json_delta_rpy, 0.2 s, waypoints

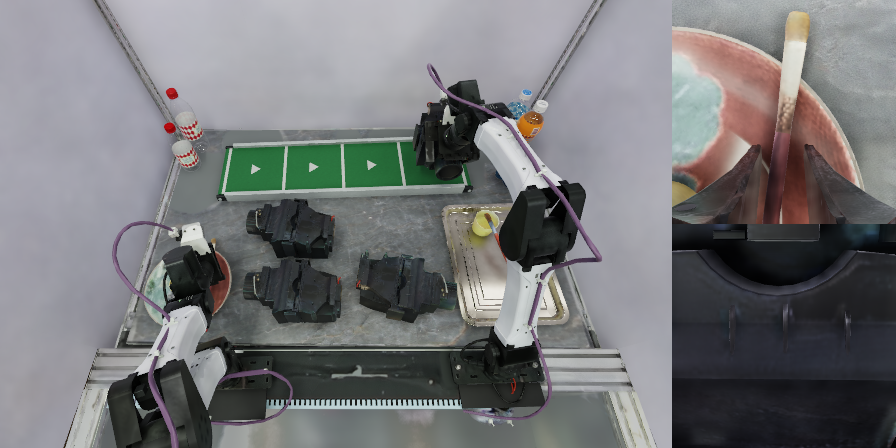R 493 -242 140, 50 0 -86, 0 -100 1, 79. L 259 378 37, 79 20 -58, 25 -97 0, 22. Camera -104 34 853, 50 2 -87, -2 -100 -3

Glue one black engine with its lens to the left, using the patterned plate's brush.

{"right": {"position": {"x": -1.5, "y": 1.0, "z": -0.4}, "rotation": {"roll": 0.0, "pitch": 0.3, "yaw": 0.0}, "grip": 0.45}, "left": {"position": {"x": 0.3, "y": -0.8, "z": 0.3}, "rotation": {"roll": 0.0, "pitch": -0.1, "yaw": -0.2}}}
